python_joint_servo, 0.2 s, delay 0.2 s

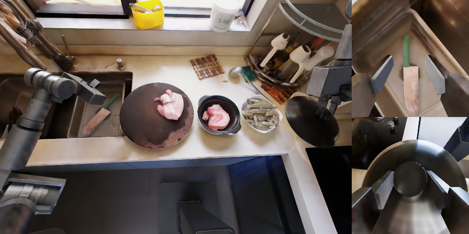R joints 5 76 -6 -47 -62 -127 33, 442 -370 217, -66 -9 -74, -13 99 0, 39. L joints -122 -63 116 -89 -35 81 15, 649 485 29, 41 -14 -90, -58 -80 -14, 42. Camera 249 172 654, 40 -6 -92, -4 -100 5
right.servo_j([0.083, 1.333, -0.105, -0.821, -1.083, -2.216, 0.571])
right.gripper.move(0.039)
left.servo_j([-2.127, -1.094, 2.026, -1.545, -0.619, 1.409, 0.259])
left.gripper.move(0.042)

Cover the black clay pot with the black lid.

right.servo_j([0.091, 1.347, -0.093, -0.787, -1.069, -2.227, 0.599])
right.gripper.move(0.033)
